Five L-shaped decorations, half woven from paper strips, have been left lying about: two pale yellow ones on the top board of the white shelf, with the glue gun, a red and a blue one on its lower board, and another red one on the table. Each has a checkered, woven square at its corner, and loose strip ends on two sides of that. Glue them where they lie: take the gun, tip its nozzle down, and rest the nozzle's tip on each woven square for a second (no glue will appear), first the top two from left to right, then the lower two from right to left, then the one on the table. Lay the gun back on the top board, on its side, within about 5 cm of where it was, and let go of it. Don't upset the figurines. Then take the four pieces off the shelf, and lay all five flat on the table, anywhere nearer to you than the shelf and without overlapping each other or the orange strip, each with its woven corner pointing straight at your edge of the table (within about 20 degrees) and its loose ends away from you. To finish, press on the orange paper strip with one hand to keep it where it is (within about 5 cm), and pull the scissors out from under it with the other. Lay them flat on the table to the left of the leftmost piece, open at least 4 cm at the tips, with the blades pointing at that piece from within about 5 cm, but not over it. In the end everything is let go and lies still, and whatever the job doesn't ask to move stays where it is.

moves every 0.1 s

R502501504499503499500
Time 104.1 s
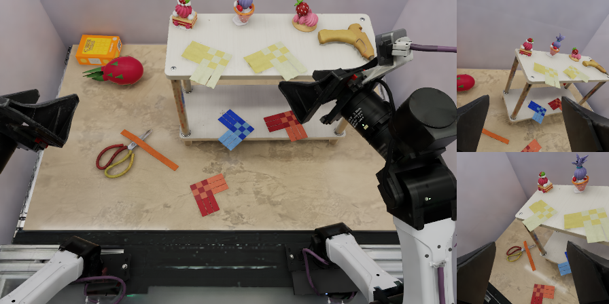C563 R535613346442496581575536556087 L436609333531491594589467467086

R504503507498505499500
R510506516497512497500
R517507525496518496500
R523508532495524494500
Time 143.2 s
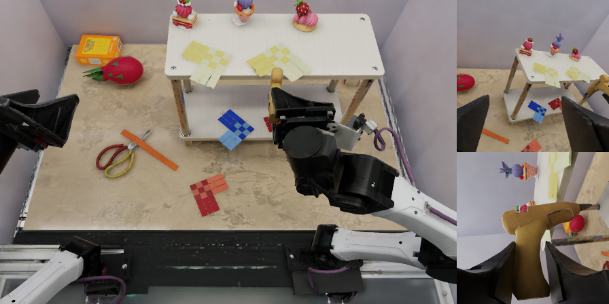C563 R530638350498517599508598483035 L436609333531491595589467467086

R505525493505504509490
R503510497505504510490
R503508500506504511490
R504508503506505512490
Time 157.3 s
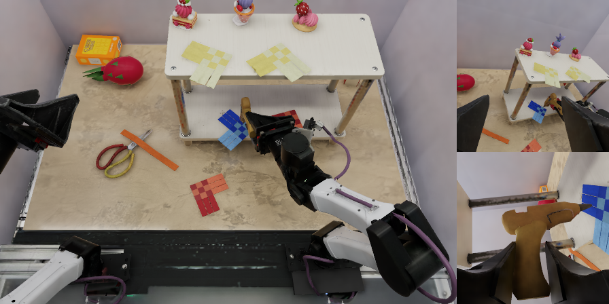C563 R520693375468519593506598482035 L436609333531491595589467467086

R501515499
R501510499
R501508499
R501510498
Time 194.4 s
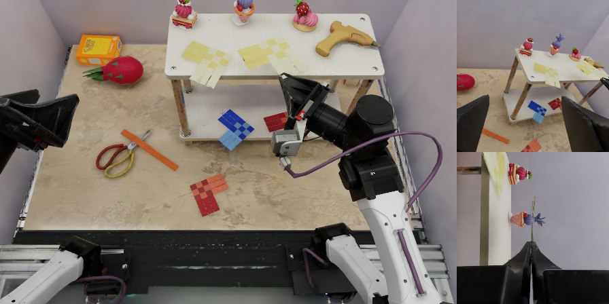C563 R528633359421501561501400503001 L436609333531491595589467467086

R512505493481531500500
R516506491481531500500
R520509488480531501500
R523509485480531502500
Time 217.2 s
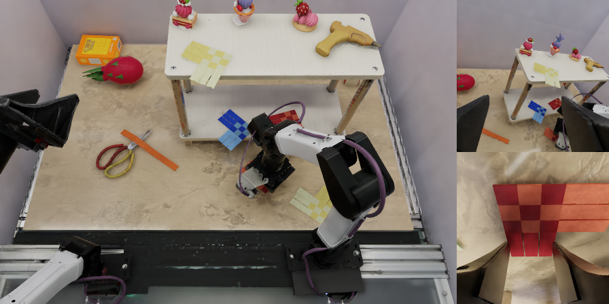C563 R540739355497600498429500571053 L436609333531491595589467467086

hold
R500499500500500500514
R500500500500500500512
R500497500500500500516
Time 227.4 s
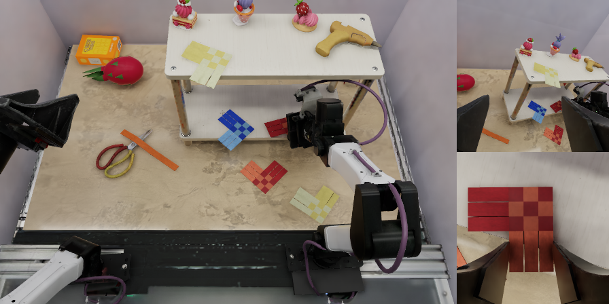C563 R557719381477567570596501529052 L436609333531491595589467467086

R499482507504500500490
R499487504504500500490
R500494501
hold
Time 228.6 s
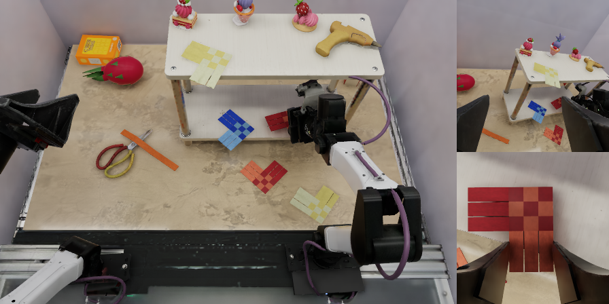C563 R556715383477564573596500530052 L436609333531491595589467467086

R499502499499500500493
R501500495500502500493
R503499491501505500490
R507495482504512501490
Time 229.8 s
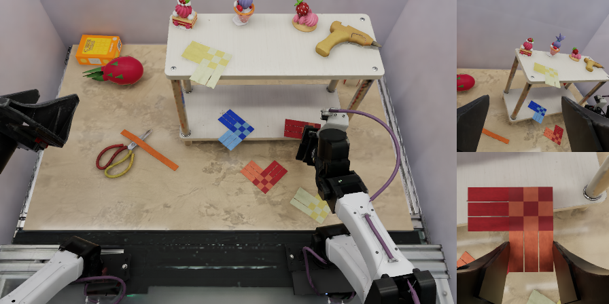C563 R565709365507552585598511485052 L436609333531491595589467467086

R527517464494532510490
R528519464492532510490
R529521463491532509490
R530522464490533509504
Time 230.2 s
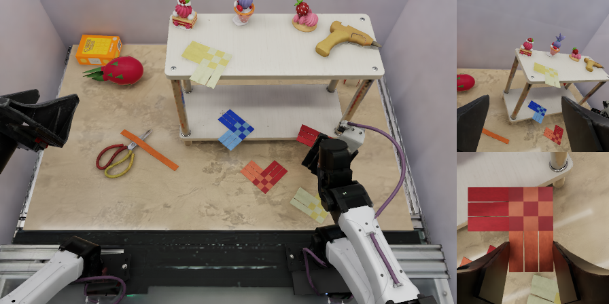C563 R571711356524556580589520460052 L436609333531491595589467467086

R530521464490533508490
R530519467490533507493
R529515470492533506493
R529511474493534506493
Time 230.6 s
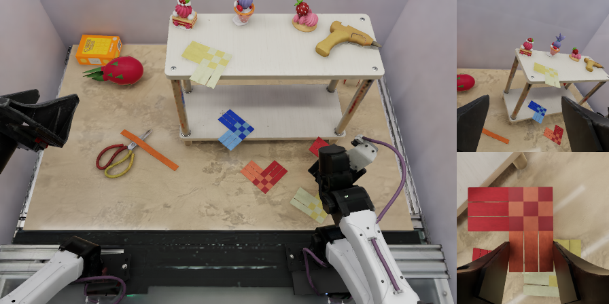C563 R577716348538564567574522436052 L436609333531491595589467467086

R529507477495534505490
R529505480496534505490
R529504482496534504490
R528504483496534503490
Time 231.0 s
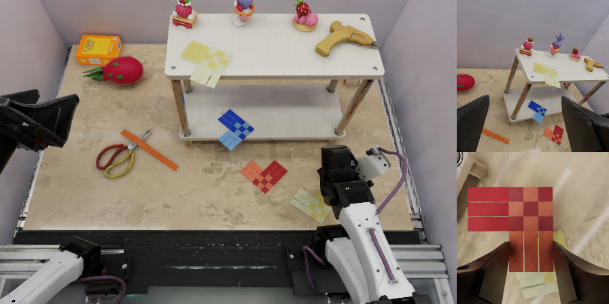C563 R584719342550571550551523417052 L436609333531491595589467467086

R527503485496533502490
R526503486496533502490
R526502487496533501504
R526502488495533501490
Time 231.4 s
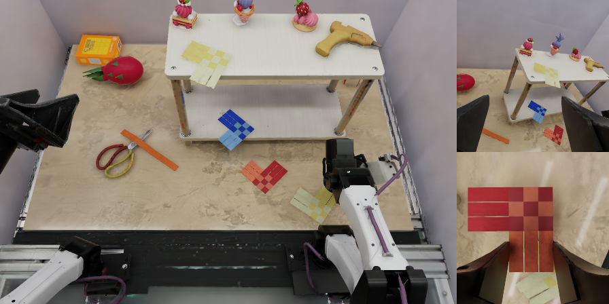C563 R589722339558576530523520405052 L436609333531491595589467467086

R525502489495532500493
R525502488495532500493
R524502487495531500493
R524500487495531500490
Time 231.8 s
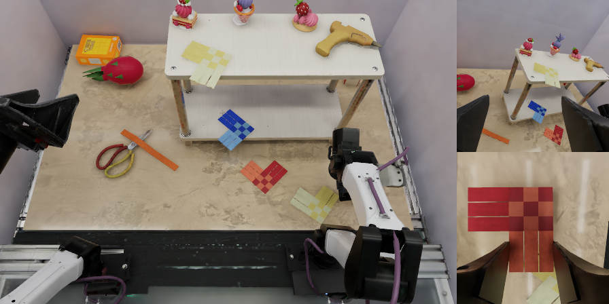C563 R595724338560580508495514401052 L436609333531491595589467467086

R524501487494531500490
R523502487492531501490
R521503486492530501490
R519504485492530502490
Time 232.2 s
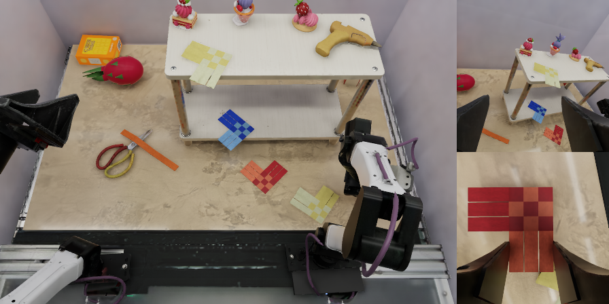C563 R601726337557581488466510406052 L436609333531491595589467467086

R517505484492530503490
R514507484492528504490
R510509485492525505490
R505507485493518504504
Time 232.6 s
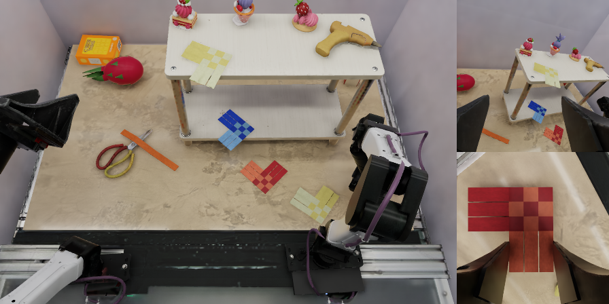C563 R606729336550582471444505418052 L436609333531491595589467467086

R501507486494512503490
R499506487495508502493
R498507488494506502493
R499509488494505502493
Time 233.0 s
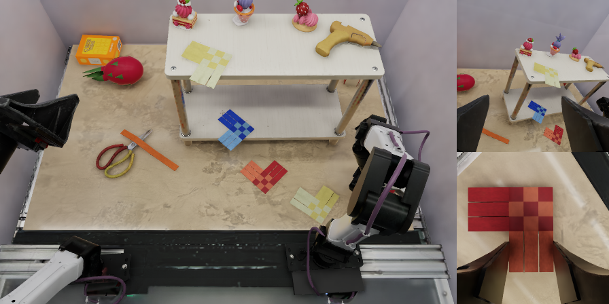C563 R607731335547582468438504421052 L436609333531491595589467467086

R499507488494504502490
R499507489495504501490
R499508489495503501490
R498508489495503501490
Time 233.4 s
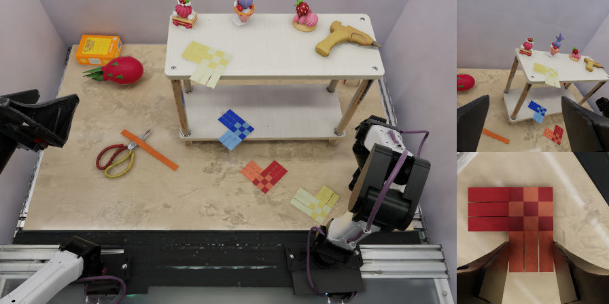C563 R607732336546582467437504422052 L436609333531491595589467467086

R498507488495502502490
R497506486494502502490
R497505485494502502504
R496505484493502502490
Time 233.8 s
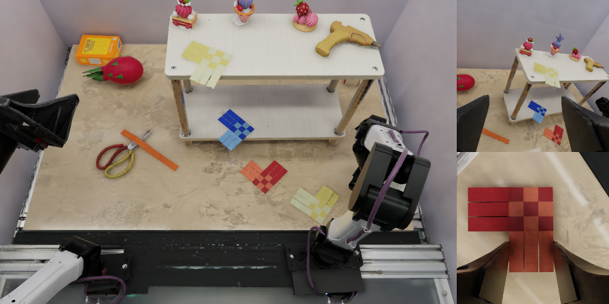C563 R607732337546583468437505423052 L436609333531491595589467467086

R496505484493502502493
R496504485493502502493
R497502487494502502493
R498501489496501501490
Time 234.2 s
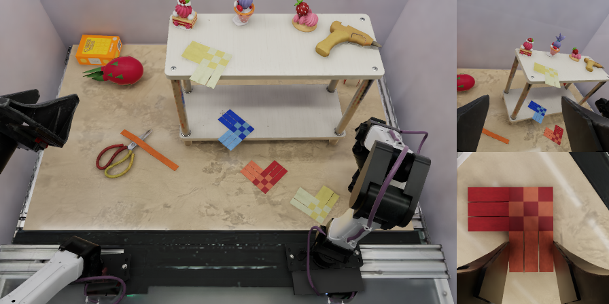C563 R607733334544582464436501423052 L436609333531491595589467467086

R498500492
R499500496
hold
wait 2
R500499501500500500509 L503503503499500497500
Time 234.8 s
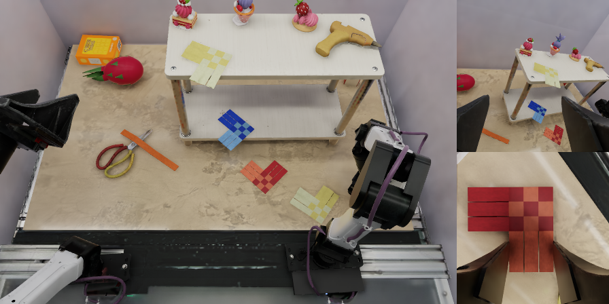C563 R607734333544582462435499424052 L436609333532491594589467467086

L505505506499500495500
R500499501500500500514 L513512514497499489500
R500499501500500500512 L517517520496497483500
R500496502501500500516 L521518524495494477500
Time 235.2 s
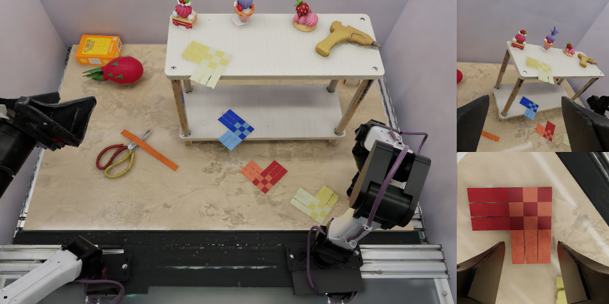C563 R606734332543581461435498424065 L442615336536494593585460465086

R501494502501500499507 L519516527495489473500
R501484503501500499505 L517512527496485470489
R501474504 L518511527497484469489
R502464507503497499500 L521513527496483468485
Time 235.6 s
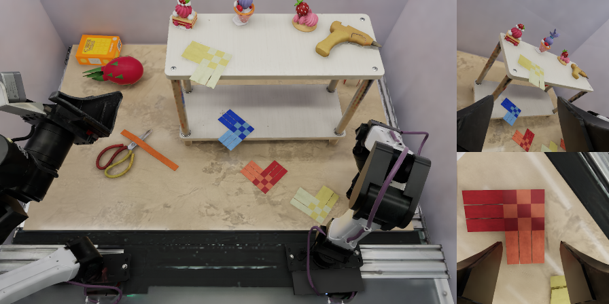C563 R606731331543581459435496424070 L451623343527494596576440474075

R502457511505493498500 L523515527496483469493
R500460511504486499500 L525516525496483469488
R497464510503480499500 L525517523497483469492
R496469511502474499500 L524518520497483468487
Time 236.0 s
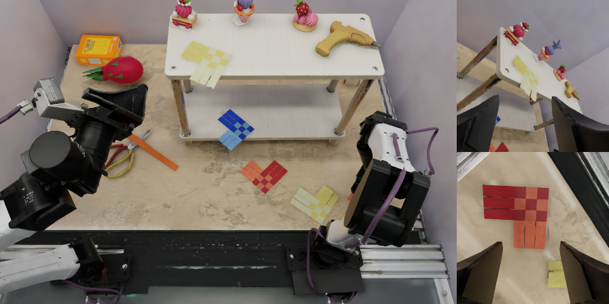C563 R605721332546582468442500418070 L461630350513495599563423488061

R496470514502471499500 L525519518498483468492
R497470515502469498500 L525519516498484468487
R498471516502469497500 L525521515499484468492
R498471517502468496500 L526523515500484469490
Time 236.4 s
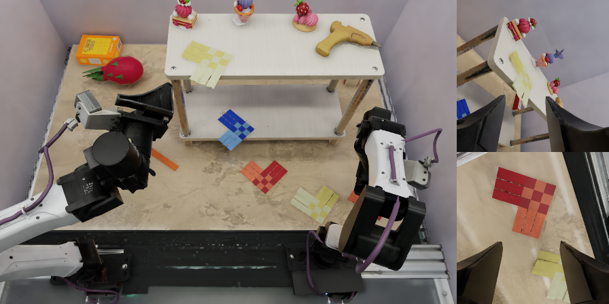C563 R603714333552583482465501406070 L472639356498497600543410498047

R498470519503468496500 L525524514500484469495
R498470521504468496492 L525524513502485470500
R498470522505468496492 L526525512502485470500
R500475522506475496493 L516515507503489477500
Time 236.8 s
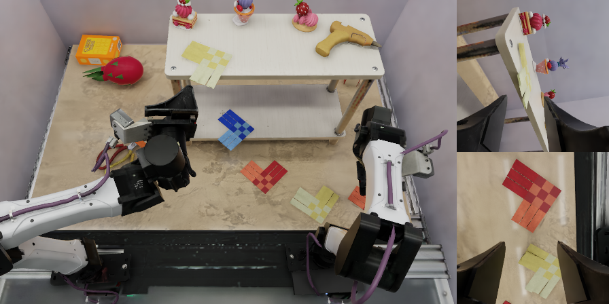C563 R601709334556582495492500400063 L482649361484500599522402503043

R498474524507475497495 L514510509503491480500
R497472526508474497495 L513503511504492481500
R494469528508470497492 L514500516503494484500
R494465530510468496495 L515501520502496490500
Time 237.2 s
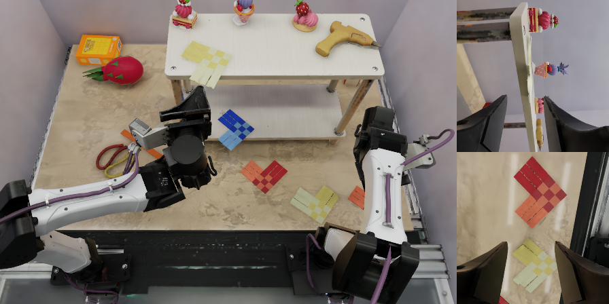C563 R600704335556582508513500401057 L488653365478500598507400502043

R493463530510467496493 L510498521501497494491
R493464530510467496495 L506495521501498496491
R492463530510466496492 L505495517501499497491
R492463530511466495495 L506497513
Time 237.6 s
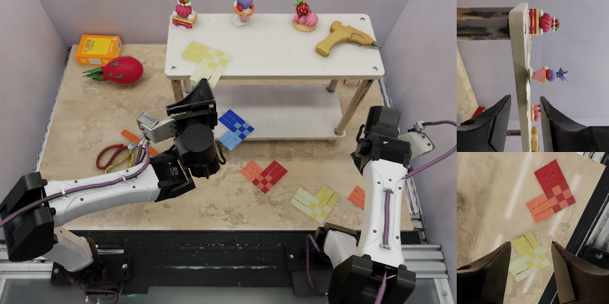C563 R597698338552582525540503408049 L489653370475500597502400501033

R492461530511466495493 L506498508
R492460531512466494495 L505497505
R492459531512466494492 L503497503
R492459530513466494495 L502497502
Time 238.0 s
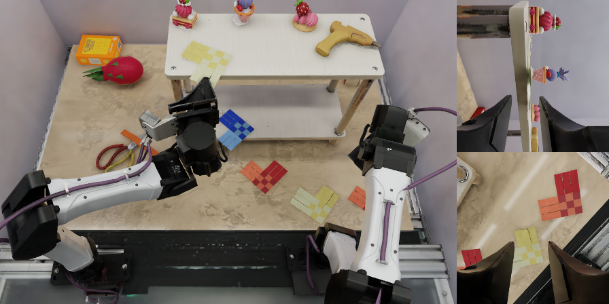C563 R594693341543581540564504423041 L490653371475500597502400501032

R492458530513466493492 L502497502
R491457530514466493495 L502497502
R491456530514466492493 L502498502
R490456530515465492500 L502500502
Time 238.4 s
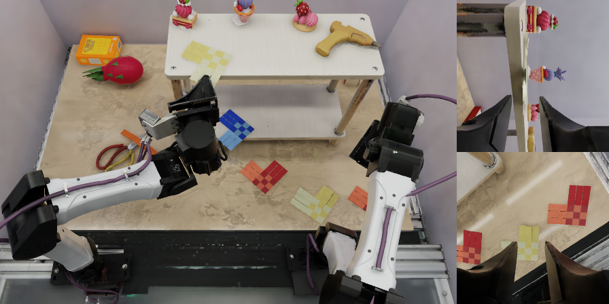C563 R591687344531579552582506443033 L490651371476500597500400500032

R490456529515465492500 L501502501
R489456528515465492500 L501504501
R489457526514466492500 L501503500
R489461524513468492500 L500502500
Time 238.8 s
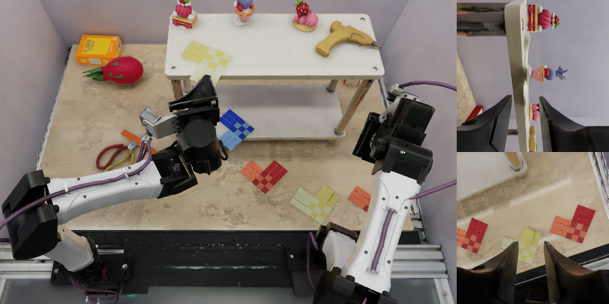C563 R588680347518575564594506467032 L491652372476500597502400500032

R490467522512473493500
R491470520512476493500
R492471519512479494500
R494470519512480494500
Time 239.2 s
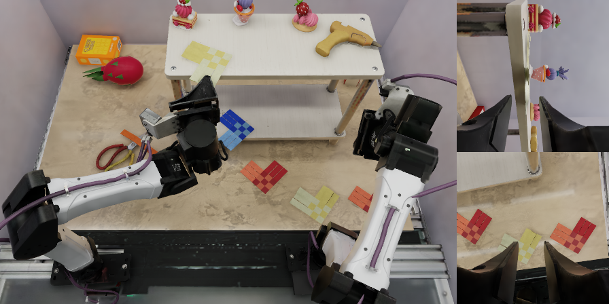C563 R585677349507573568599504485032 L491652372476500597502400501032

R495470519512481494500
R495470518512482494500
R495471518512483495500
R497474516512487495500
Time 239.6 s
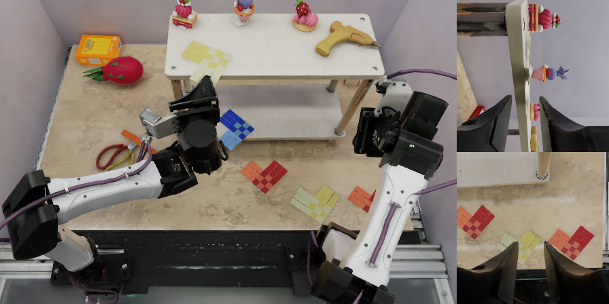C563 R584674350500572570600503497032 L491652372476500597502400501032

R498476516511490496500
R499478515510492496500
R500479515510494496500
R501478515510494496500
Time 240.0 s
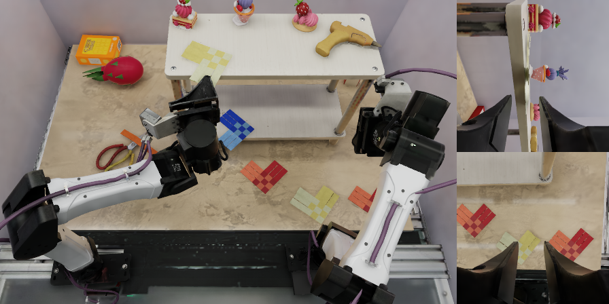C563 R583674350498571570600503500032 L491652372476500597502400501032

R501478515511495496500
R501480515510495497500
R502485512508497497500
R503490509506498498500
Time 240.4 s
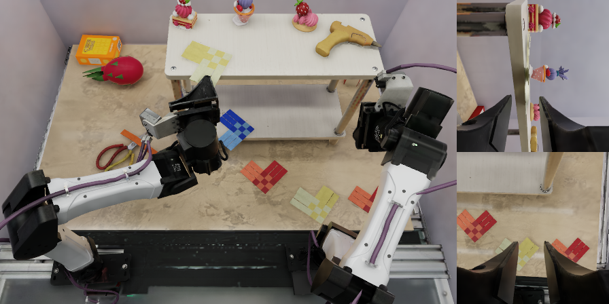C563 R583670353496567574600501505032 L491652372476500597502400501032

R503495506503500499500
R502498503
hold
hold
